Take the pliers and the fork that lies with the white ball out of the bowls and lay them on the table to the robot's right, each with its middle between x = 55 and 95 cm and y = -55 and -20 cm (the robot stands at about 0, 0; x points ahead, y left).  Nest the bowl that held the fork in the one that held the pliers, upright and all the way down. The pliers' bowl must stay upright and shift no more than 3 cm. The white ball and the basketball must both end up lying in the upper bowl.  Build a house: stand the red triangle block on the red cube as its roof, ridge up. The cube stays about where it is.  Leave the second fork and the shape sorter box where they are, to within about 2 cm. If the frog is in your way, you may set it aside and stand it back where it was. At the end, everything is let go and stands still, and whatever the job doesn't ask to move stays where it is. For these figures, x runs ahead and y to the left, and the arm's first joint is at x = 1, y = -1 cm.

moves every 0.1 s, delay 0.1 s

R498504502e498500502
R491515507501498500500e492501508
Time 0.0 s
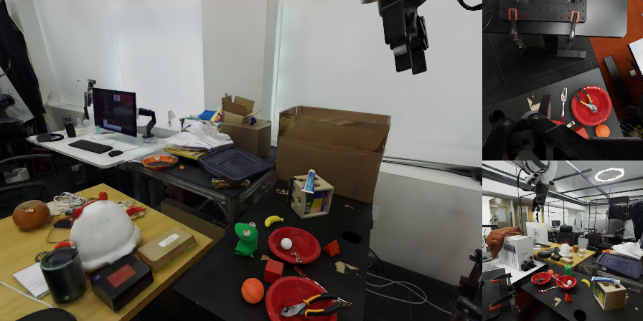C522 R576500362521593469424496435088e648429302

R480533515502495500500e483502516
R469556522503492500500e472505526
R460578528503488499500e460509536
R454598529504484498500e449514543
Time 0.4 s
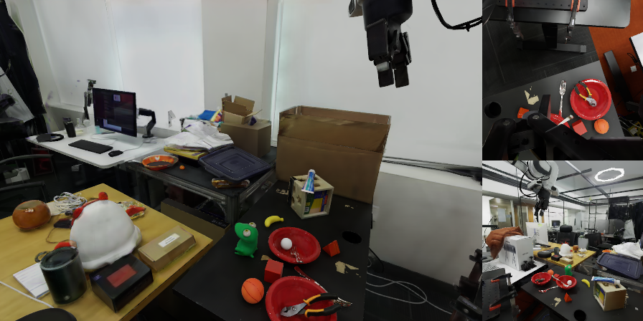C522 R570510366520594472426496433088e644429306

R451614527505481497500e440521546
R450627521505478498500e433528546
R452635512504476498500e429536543
R468596507503482498500e448528529
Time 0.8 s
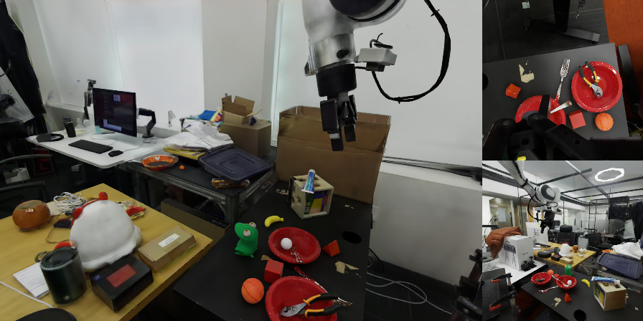C522 R555544372525595480439499421088e628435319

R473598502503480499500e448533525
R476602498503478501500e448538521
R477616489503474502500e443546519
R483625478502473501500e440554516
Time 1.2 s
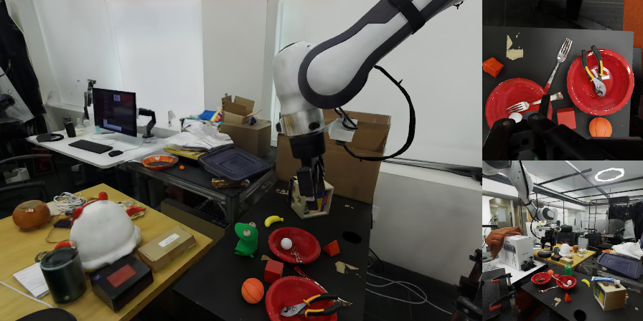C522 R546577371528595487456501410088e612445327

R491623471501474501500e442557512
R497610470500476501500e450555507
R502590474500479501500e460548503
R504567481500483501500e470538500
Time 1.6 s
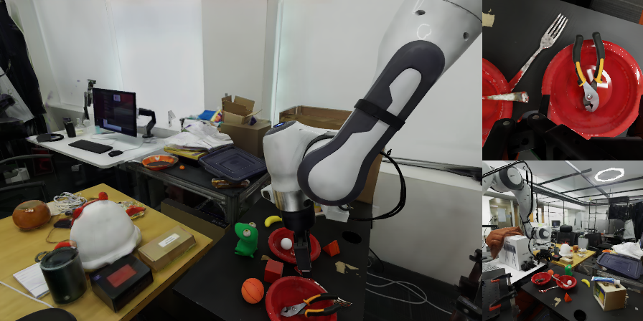C522 R543614360528596493478500402088e596460332

R503542491500487501500e481525498
R500520500501492501500e490512498
R498505506502494500500
R497498508502496500500
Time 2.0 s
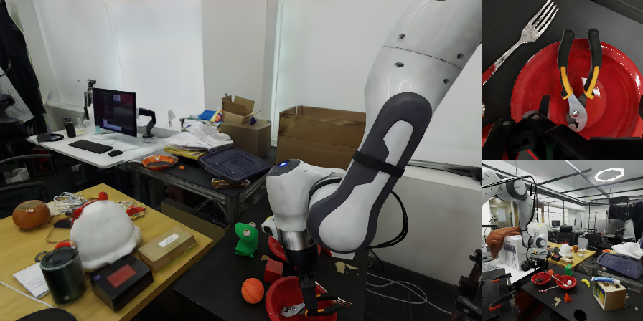C522 R544629354528596495489498401088e590469333

R497497508502497500500
R498498507502497500500
R499498506502497500500
R499498505502498500500
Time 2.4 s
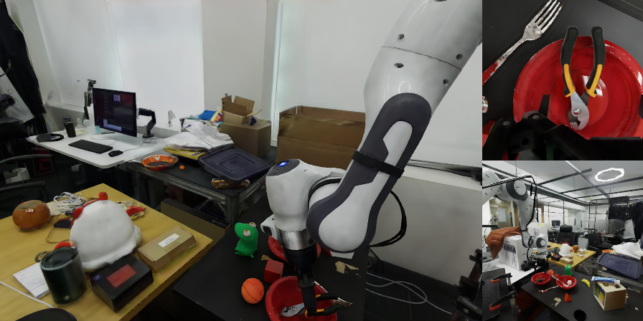C522 R544628355527596496490498401088e590469333

R499498503
hold
hold
hold
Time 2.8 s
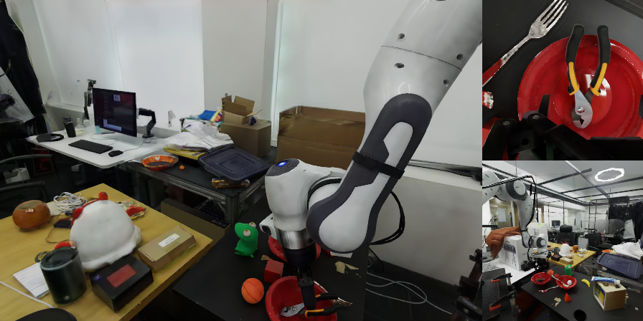C522 R543628356527596497492500400088e589469332

hold
hold
R502511499500500500474
R503521499500500500474
R504525499500500500477
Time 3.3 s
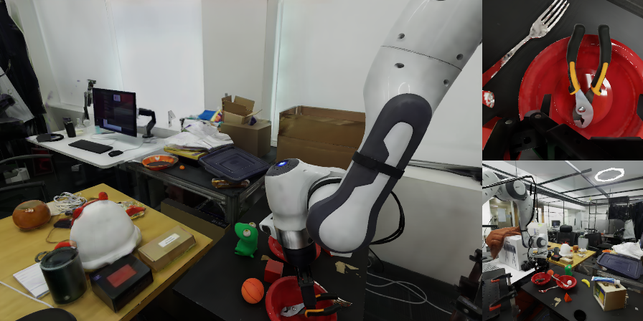C522 R543628356527596498492500400080e589470332

R504529499500500499488
R503529499
R500527500
R498524500
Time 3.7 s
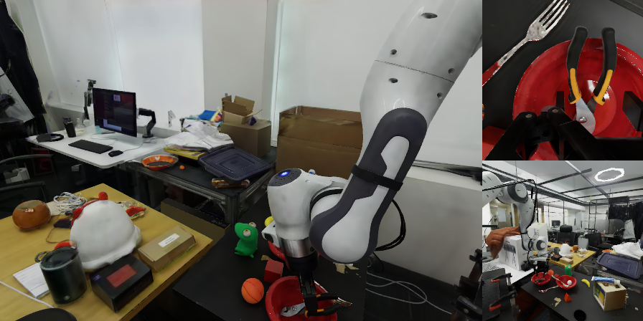C522 R545634356528596498492500400062e587473333

R498521500
R498519500
R499518500
R499518501
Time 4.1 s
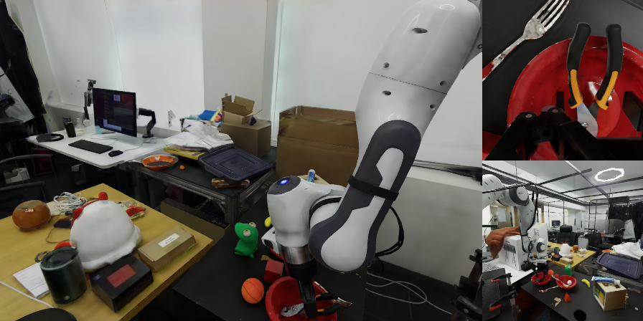C522 R546638356528596498493500400062e586476333

R499518500
R499515500
R498512500
R498510500
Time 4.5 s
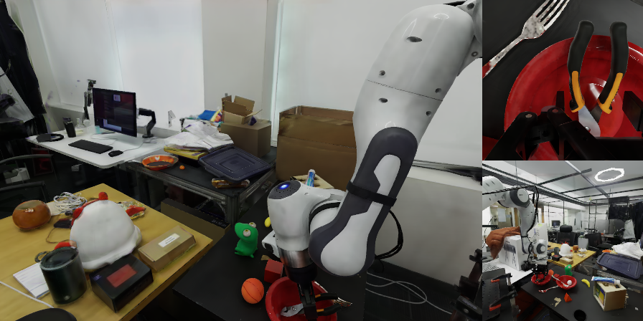C522 R546641356528596498493500400062e585478334

R498509500
R498508500
R499508500
R499508500
R499506500
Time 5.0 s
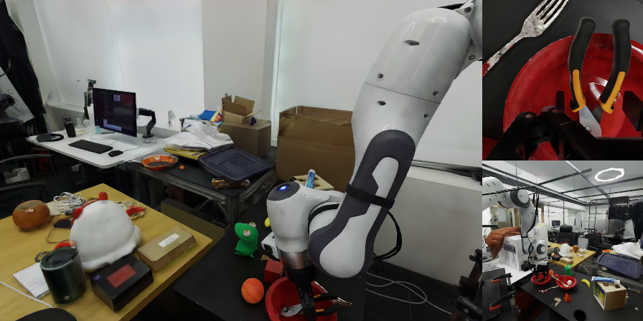C522 R546642356528596498493500400062e585479334

R499503500
hold
hold
hold
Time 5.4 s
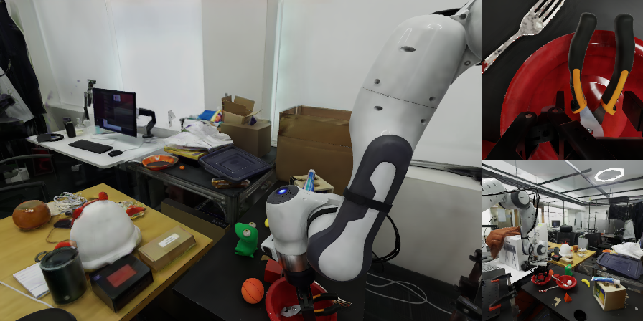C522 R545643356528596498492500400062e584481334

hold
hold
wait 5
R501499499499500500460
R501498499499500500460
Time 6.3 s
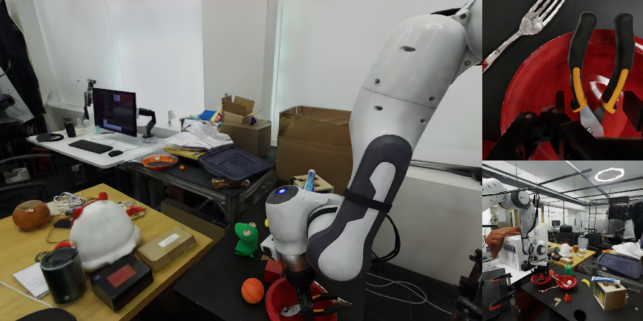C522 R545643356528596498492500400061e584481334

R501498499499500500460
R501498499499500500460
R501498499499500500460
R501498499499500500460
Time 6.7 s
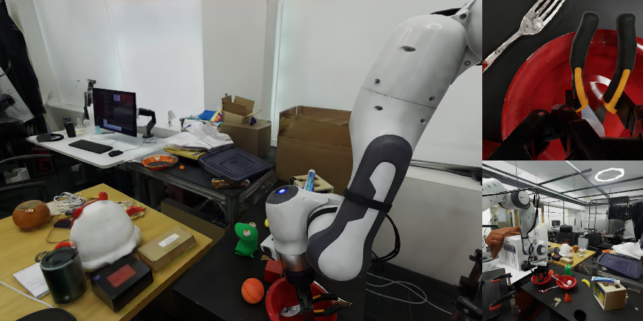C522 R545643356528596498492500400045e584481334

R501487499499500500460
R501476499
R502464499
R503455498
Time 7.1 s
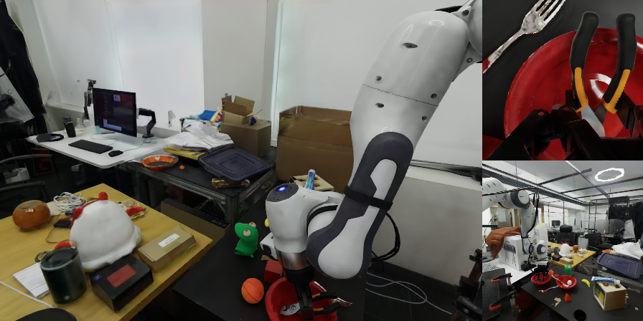C522 R545641357527596498492500400045e585479334

R505454497
R506456496
R506462494
R506467494
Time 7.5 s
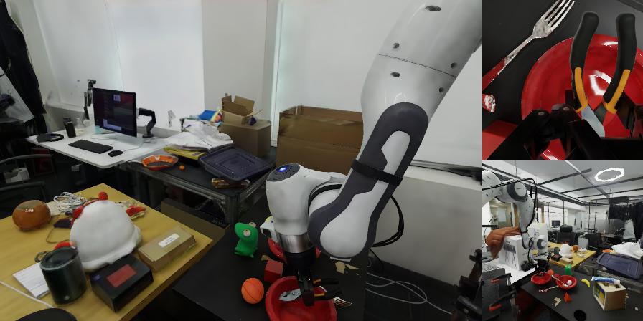C522 R544630358527596499491502400045e588471332

R505478494
R505486494
R504492494
R504496494
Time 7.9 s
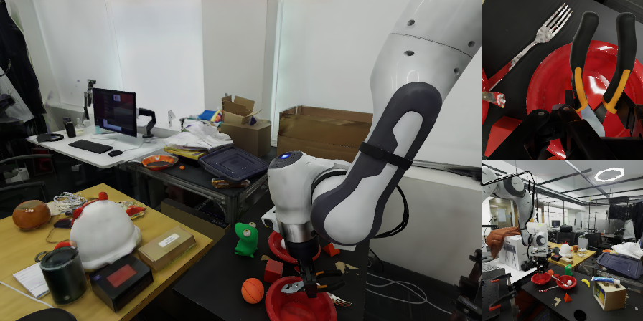C522 R545624357528596499491502400045e591466331

R503496495
R502496495
R501496496
R500496497
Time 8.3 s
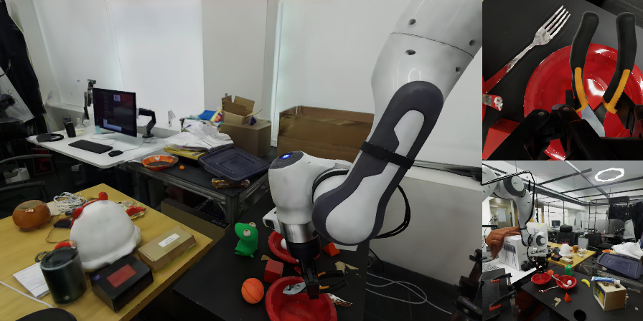C522 R545624356528596498492501400045e591465331

R500497498
R500499498
hold
hold
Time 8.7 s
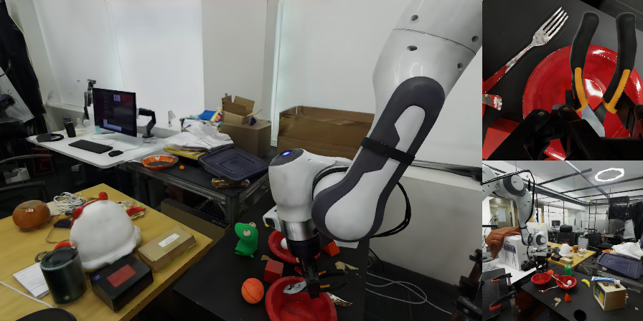C522 R545623356528596497492499400045e592465331

hold
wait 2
R507496513501500503490
R514490525501499505490
R516488529501499506490
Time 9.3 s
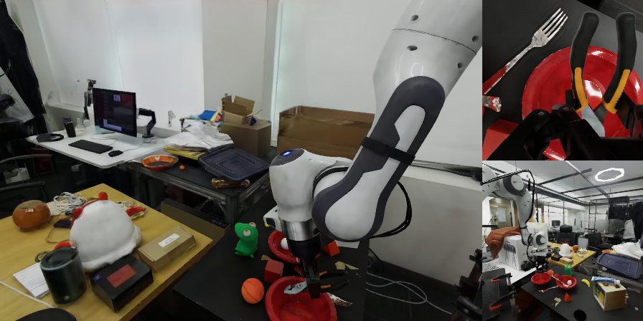C522 R546622357528596497492499400045e593464332

R520485535501499506490
R522484538502499506490
R523483539502498507490
R517487529502498506490
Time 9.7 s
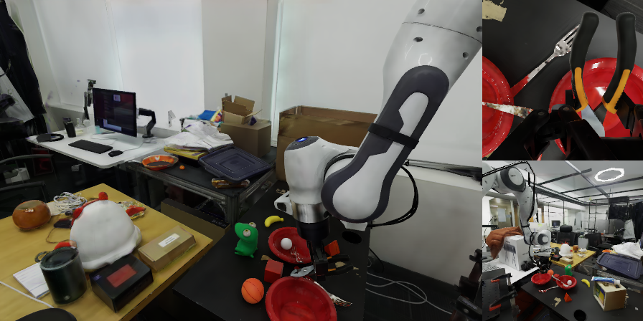C522 R552619366523597496492498400045e598460335

R518489530502498506490
R519491532502498506490
R521491537502497506490
R517493530502498505490
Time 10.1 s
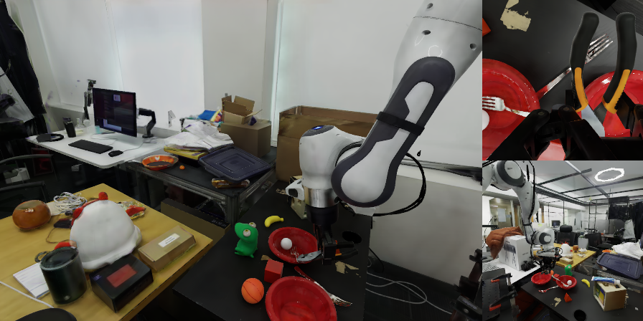C522 R558615375519598496493497400045e604457339

R518495533502498506490
R518498535503498506490
R520499539502498507490
R516500530502498506490
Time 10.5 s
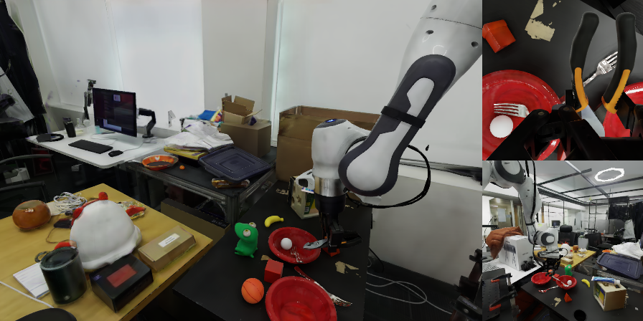C522 R565614385514599497495498400045e609456343

R516503532502498506490
R515506532502498506490
R516509536502498507490
R511510528501499506490
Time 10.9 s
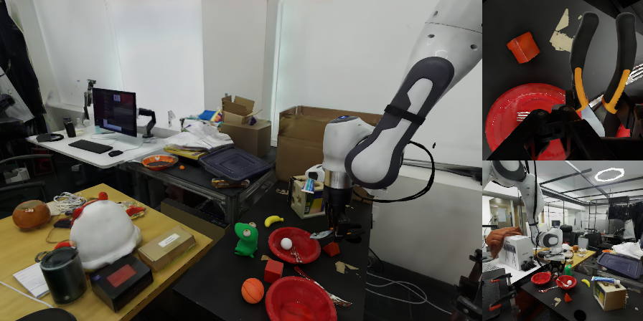C522 R572614395510599498496498400045e614456347

R511515530501499506490
R510519533501499507490
R511522539501498508490
R506519533502499506490
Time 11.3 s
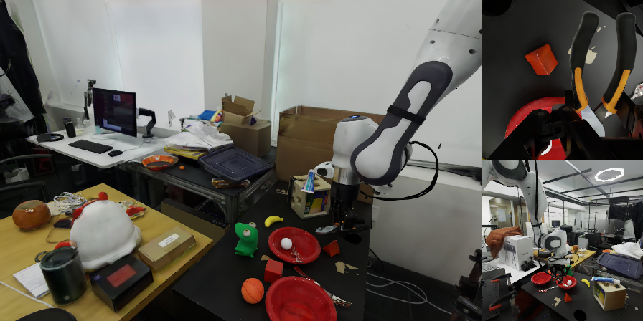C522 R579616403506600498497498400045e619458352

R508521536502499506490
R507522538502498507490
R509523543502498507490
R506520536502499506490
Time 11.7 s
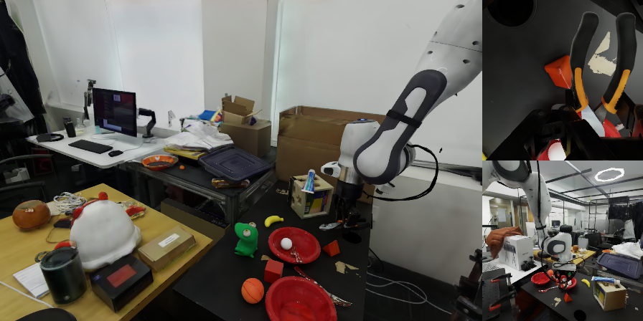C522 R585619411502600498499498400045e624461358

R508522538502499506490
R507523539502499507490
R509524543502498508490
R506521536502499507490
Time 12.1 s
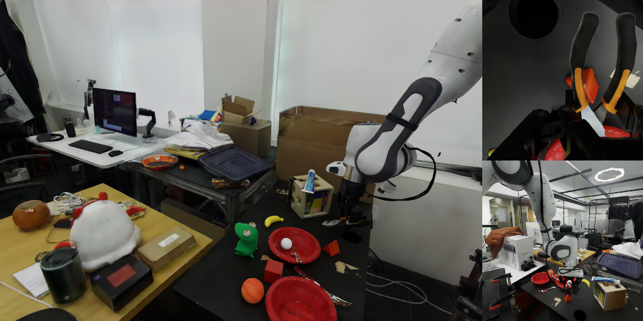C522 R591623420498600498500498400045e629466364

R508522539502499507490
R508523540502499507490
R510525545502499507490
R507522536501499506490
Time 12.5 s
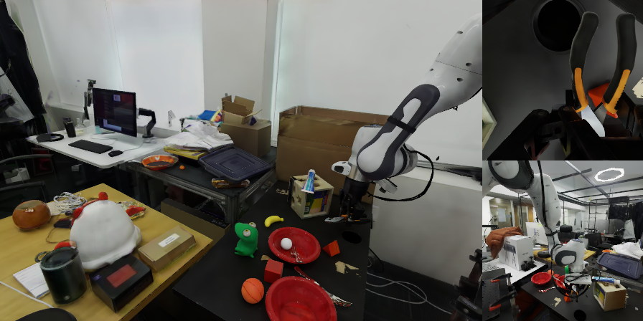C522 R596626430492600499501499400045e637471369

R509525537501499506490
R510526538500499506490
R512528542500499506490
R513532543500499507490
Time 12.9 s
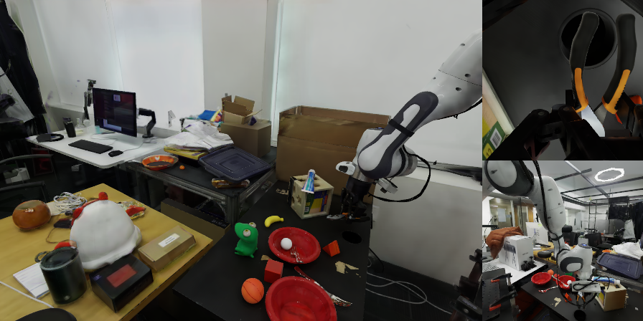C522 R602630439488599500502500400045e644478374

R511534541501499508490
R508533535501499507490
R502534527501500506490
R498533521500500504490
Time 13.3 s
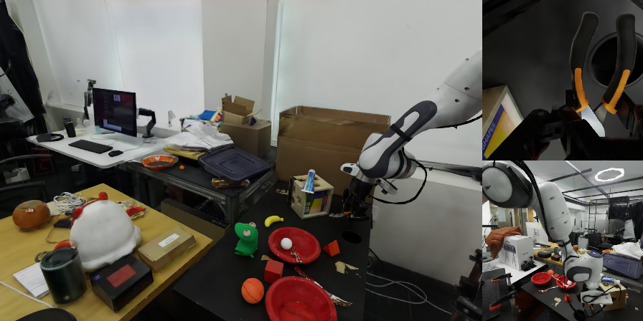C522 R608636448482598500504501400045e651487377

R495530516
R494527514
R494524511
R495522509
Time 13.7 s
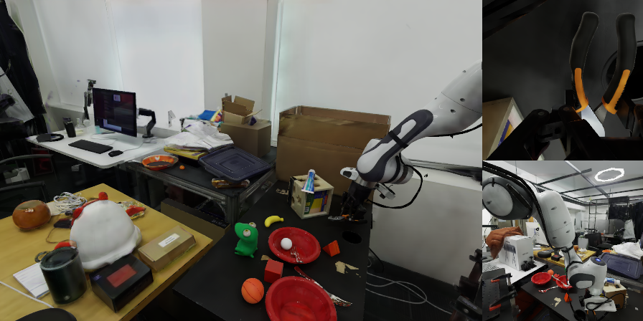C522 R608642451480598499504500400045e653494379

R495521507
R495521506
R495521506
R495519505
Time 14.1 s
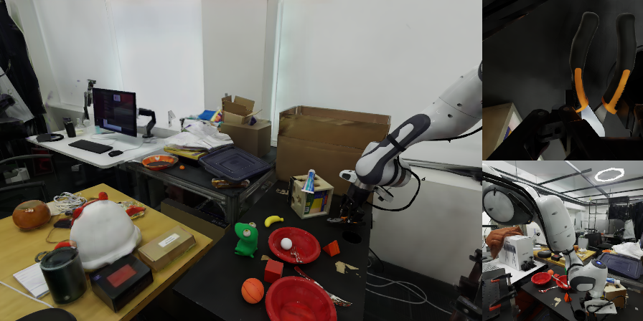C522 R608645452479598499504500400045e653497380

R495516505
R495514505
R496512505
R496511505
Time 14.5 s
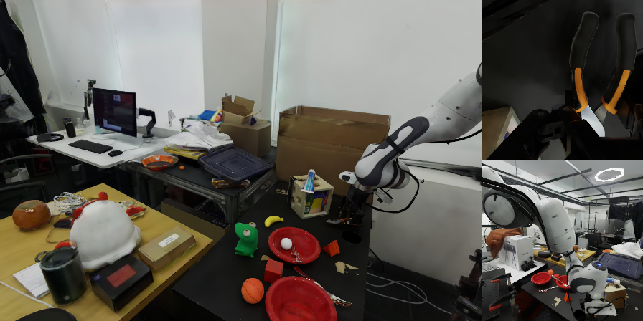C522 R608647452479598499503500400045e653499380

R497510504
R498508503
R500505502
R502502501
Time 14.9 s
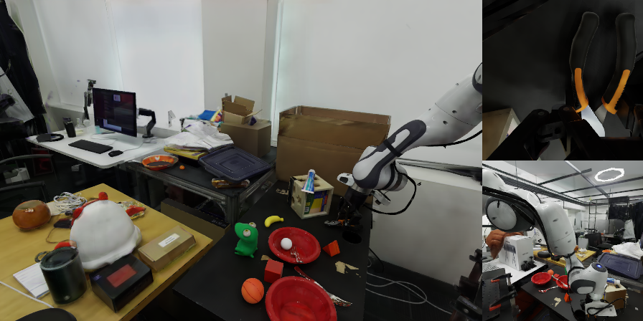C522 R606649453478598500503500400045e652502380

R503500501
R503499500
R503499499
R502499499
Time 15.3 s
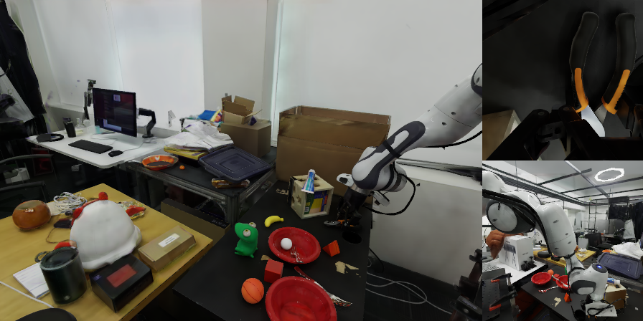C522 R606650454478598500503501400045e652503380

R501499498
R501499498
R501499498
R501499498
R501499498
R501499498500500500515
R501498498500500500515
R501498498500500500515
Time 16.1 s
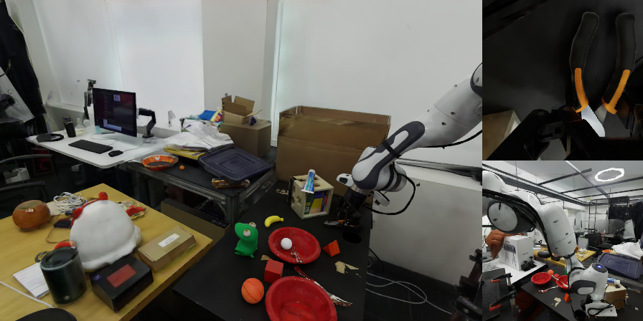C522 R606650454479598500504501400048e651503380

R501498498500500500508
R501499498
R501499498
R500499498
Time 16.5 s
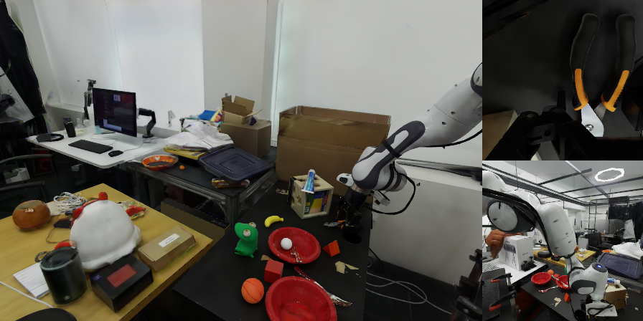C522 R607649454479598500504501400060e651502380

hold
hold
hold
hold
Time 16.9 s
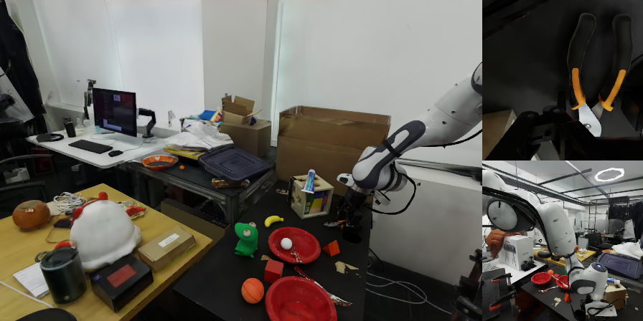C522 R607649453479598500504501400059e651502380

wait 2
R502483500500503500500
R504466500499505499500
R496447493497513498500
R487434484495520496500
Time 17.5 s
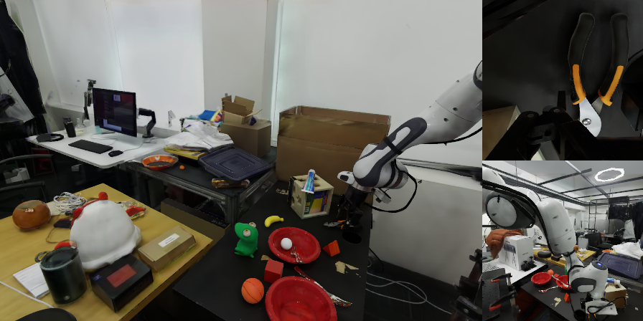C522 R607645454479598501502501400059e651498380

R473433470493524495500
R462436460492526494500
R455444453491527493500
R453450451491528493500
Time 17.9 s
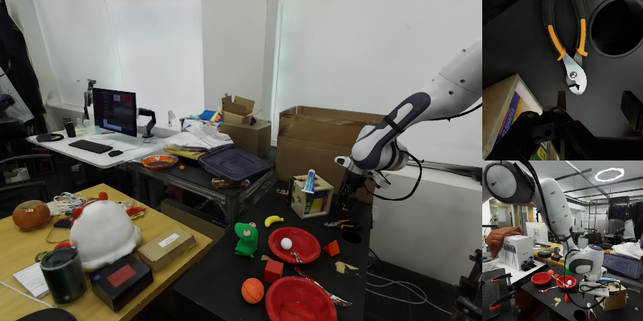C522 R599627449483598500479496402059e645481375

R453454451492528493500
R454455453492528493500
R455456454492528493500
R454456456492528493500
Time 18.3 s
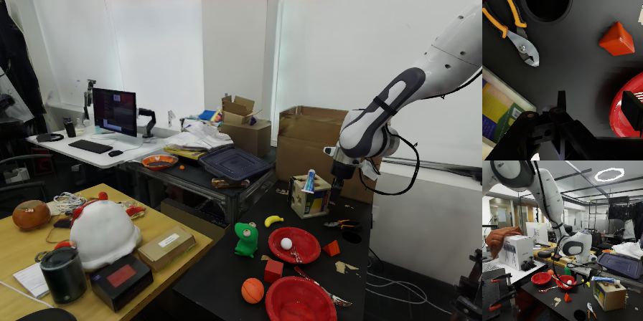C522 R582613436488599496454491412059e632468366

R453456457492528493500
R452457457492528493500
R456463461493525494500
R461470465494522495500
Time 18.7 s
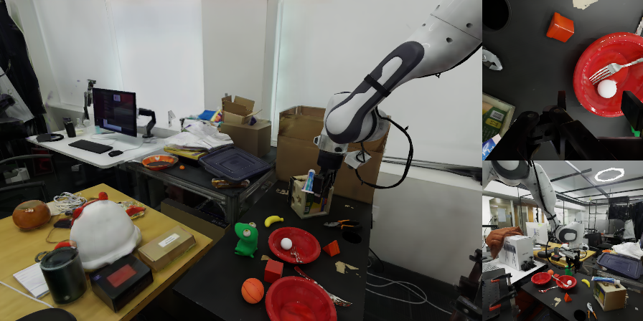C522 R567601423494599492431489428059e623459356

R465476469495520496500
R476485478496515497500
R476499478495515497500
R474510476494517497500
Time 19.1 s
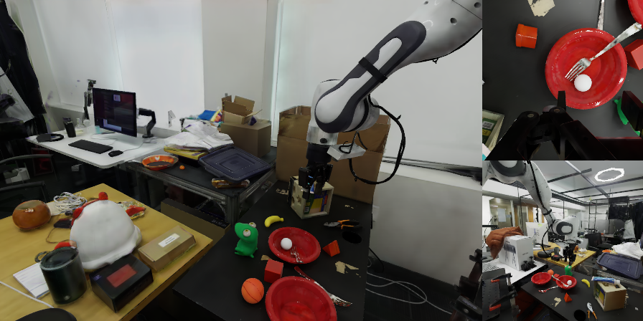C522 R557593415496599489419490442059e619455350

R470518474494518497500
R473531478494518496500
R478543485494518496500
R482552492494518496500
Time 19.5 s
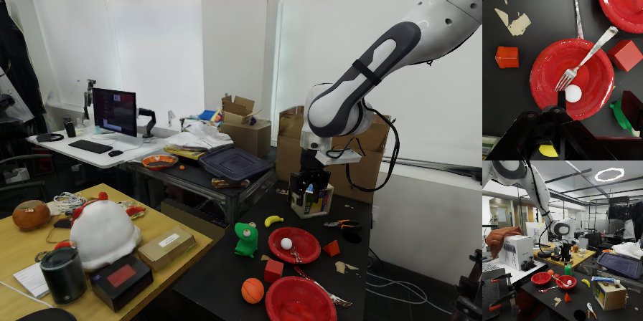C522 R552597407497599485410491457059e615457348

R485543500496514498500
R485545504496516498500
R485543505496517498500
R484541505497517498500
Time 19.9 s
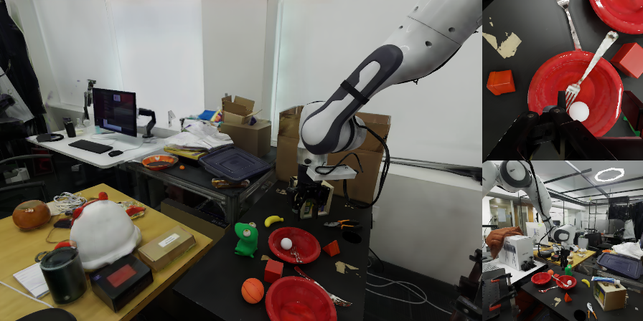C522 R552608404499598480404493472059e610463351

R484539504497517498500
R484535504497517498500
R484531504497516498500
R485527504497514498500
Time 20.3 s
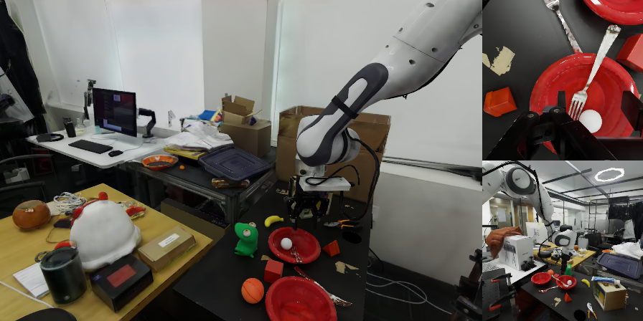C522 R551617404499597477401496487059e607470354

R486521504498510499500
R486518503497509499500
R487517502497510499500
R488517502497511499500
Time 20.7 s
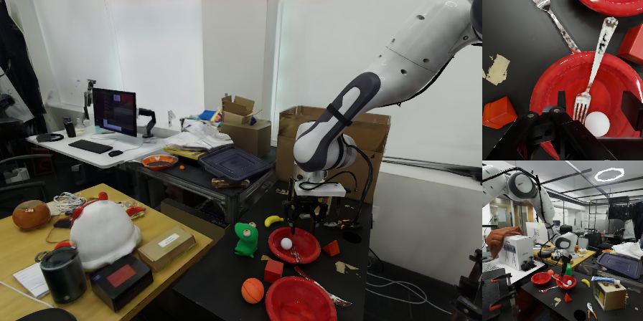C522 R551621404498597476400497498059e606473356

R489518501496511498500
R489519500496511498500
R488517500496509498500
R488514500497506499500
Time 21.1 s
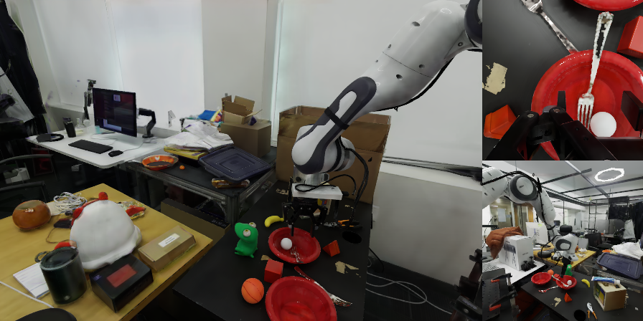C522 R551624404497597475400499507059e605476356

R488511500497504499500
R489509500498503500500
R490508499498502500500
R490508499
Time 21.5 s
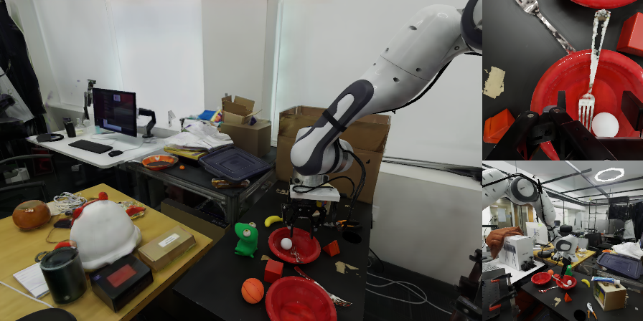C522 R550625404497597474401500510059e604477357

R491507500
R493506501
R496503502
R499501502
